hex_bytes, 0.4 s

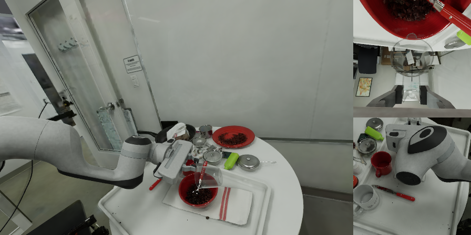R -16 372 416, 90 20 -40, 41 0 91, 25. Camera 568, -9 38 92, 97 22 0

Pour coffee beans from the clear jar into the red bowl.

7A37C77A1788B6C7CBC4B
